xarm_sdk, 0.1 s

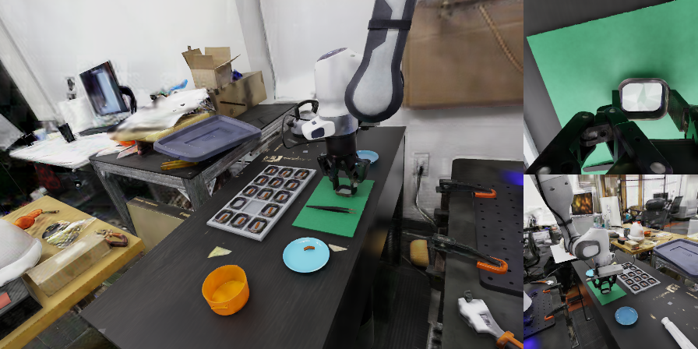R 429 -85 23, -1 0 -100, -98 21 1, 48. Camera 225 530 450, 54 -70 -47, -84 -50 -22
arm.set_servo_cartesian([428.8, -84.5, 22.7, 179.4, -0.1, -102.3])
arm.set_gripper_position(463)

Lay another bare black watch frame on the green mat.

arm.set_servo_cartesian([426.4, -84.9, 24.4, 179.5, -0.1, -102.0])
arm.set_gripper_position(81)
